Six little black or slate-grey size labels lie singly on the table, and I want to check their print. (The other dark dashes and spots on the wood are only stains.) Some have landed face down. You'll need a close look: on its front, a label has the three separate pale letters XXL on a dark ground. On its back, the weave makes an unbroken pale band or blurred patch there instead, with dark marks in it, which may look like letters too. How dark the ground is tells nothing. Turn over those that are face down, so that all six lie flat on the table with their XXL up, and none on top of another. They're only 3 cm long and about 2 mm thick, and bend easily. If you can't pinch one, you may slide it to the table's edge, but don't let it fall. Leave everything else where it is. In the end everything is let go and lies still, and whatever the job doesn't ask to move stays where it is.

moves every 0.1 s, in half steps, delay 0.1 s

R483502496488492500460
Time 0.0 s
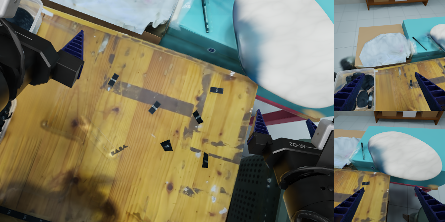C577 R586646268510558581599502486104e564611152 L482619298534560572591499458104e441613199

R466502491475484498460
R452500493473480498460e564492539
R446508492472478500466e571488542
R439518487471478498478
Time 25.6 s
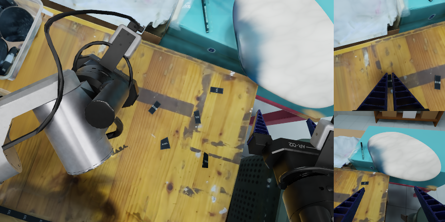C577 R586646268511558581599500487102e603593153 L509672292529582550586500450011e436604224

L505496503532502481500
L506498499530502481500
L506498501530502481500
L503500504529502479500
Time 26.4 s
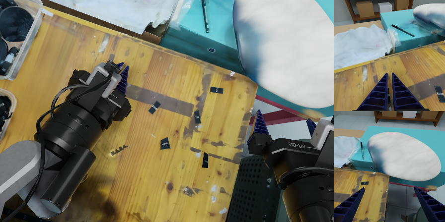C577 R586646268511558581599500487102e603593153 L511671293549541577585500447011e436612196

L489506494
L492506487
L493502493
L495500495
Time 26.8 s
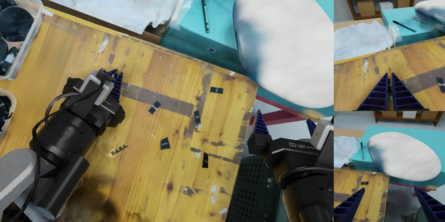C577 R586646268511558581599500487102e603593153 L509673291548541577585500447011e437612192

L495498495
L493500491e487498496
L495496497e486498502
L497498494
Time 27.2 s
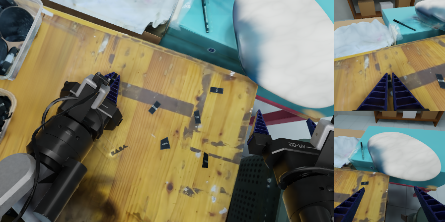C577 R586646268511558581599500487102e603593153 L508673290548541577585500447011e436612191

L497496492
L495498493
L498496498
L500494500
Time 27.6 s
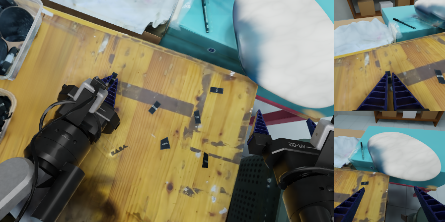C577 R586646268511558581599500487102e603593153 L507674289548541577585500447011e435612190

L502494502
L500496502
L500496502
L500496502
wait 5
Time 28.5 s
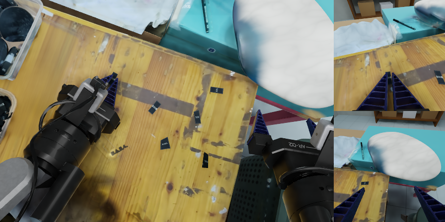C577 R586646268511558581599500487102e603593153 L507673289548541577585500447011e433611193

L500492500487498508517
L500484500474496516517
L514472500472502518510
L516474498472502518500
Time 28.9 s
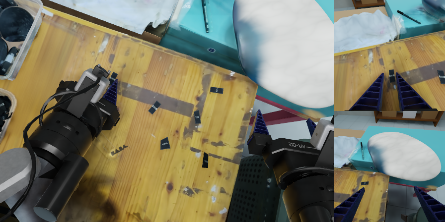C577 R586646268511558581599500487102e603593153 L506672288541557571587499450027e427608204

L507478503472500518500
L507480503472498516500
L503484506472496518500
L503486506470496519500
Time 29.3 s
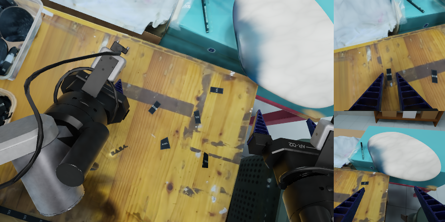C577 R586646268511558581599500487102e603593153 L507669288531577556588500452027e429604220

L503488508470496517500
L501492510470496517500
L499498508470496517500
L499500508470496517500
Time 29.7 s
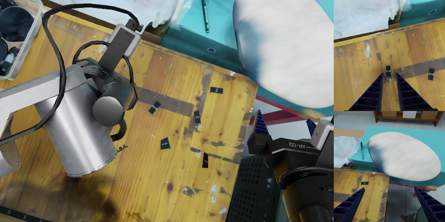C577 R586646268511558581599500487102e603593153 L507668288519591537589500454027e439599232

L499504506468496517500
L499504506468496517500
L497506507470494517500
L497510505474494514500
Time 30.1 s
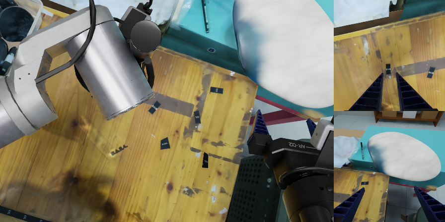C577 R586646268511558581599500487102e603593153 L507669289509598518590500456027e450594240

L496508503479496511500
L494504503489498506500
hold
hold
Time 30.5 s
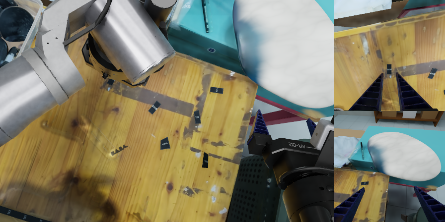C577 R586646268511558581599500487102e603593153 L507671289503600506591500459027e459589244

hold
hold
L500512502
L503524504500502500500
L500524502
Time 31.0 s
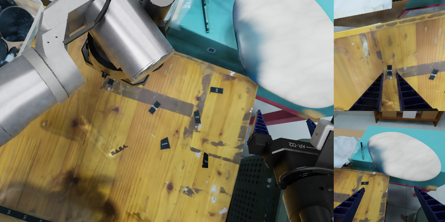C577 R586646268511558581599500487102e603593153 L507673289503600506591500458027e460589244

L498520502
L498516502
L500512500
L500506502
